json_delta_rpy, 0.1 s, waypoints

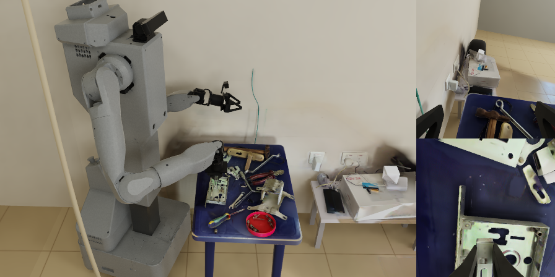R 415 -2 31, -7 23 -97, 96 28 0, 15. L 434 308 271, 94 27 -21, 31 -93 19, 89. Camera 860 -1457 1302, -26 78 -56, 95 32 0

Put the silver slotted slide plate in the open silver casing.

{"right": {"position": {"x": -2.2, "y": 2.6, "z": -6.6}, "rotation": {"roll": 0.4, "pitch": 0.1, "yaw": 0.7}, "grip": 0.00}, "left": {"position": {"x": -0.3, "y": 0.1, "z": 0.4}, "rotation": {"roll": 0.1, "pitch": 0.2, "yaw": 0.1}}}
